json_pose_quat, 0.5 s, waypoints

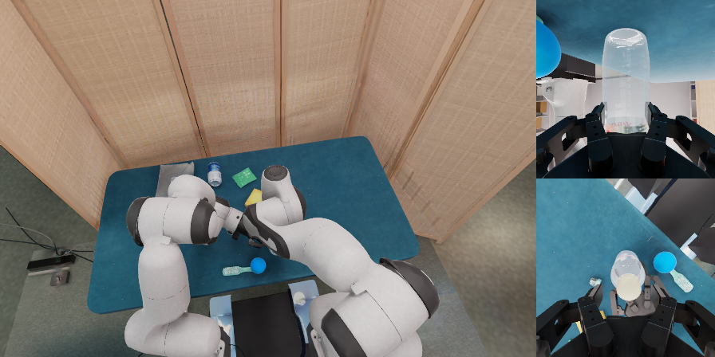R 351 -67 231, 0 1 -100, -69 73 1, 64. L 350 -59 104, -42 -86 -30, 90 -44 0, 50. Camera -155 -14 1262, 57 -4 -82, -10 -99 -2
{"right": {"position": [0.351, -0.067, 0.231], "rotation": [0.001, 0.370, -0.929, -0.005], "gripper": 0.064}, "left": {"position": [0.350, -0.059, 0.104], "rotation": [0.315, 0.685, 0.427, -0.500], "gripper": 0.050}}

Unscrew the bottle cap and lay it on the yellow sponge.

{"right": {"position": [0.344, -0.071, 0.235], "rotation": [0.001, 0.375, -0.927, -0.003], "gripper": 0.047}, "left": {"position": [0.356, -0.062, 0.104], "rotation": [0.313, 0.680, 0.429, -0.505], "gripper": 0.011}}
